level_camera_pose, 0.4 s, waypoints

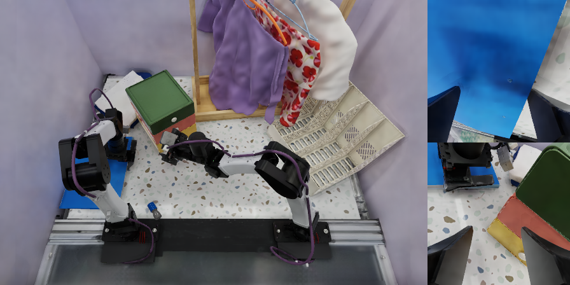R -185 829 453, -91 17 38, 31 -33 89, 65. L -392 943 425, -25 97 1, 97 25 2, 87. Camera 968, 0 87 49, 100 0 0
R454707363409517538531467589065 L402736356475597501597525502087

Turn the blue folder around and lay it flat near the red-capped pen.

R444711352401516505497450587066 L397726355470595496596530500087
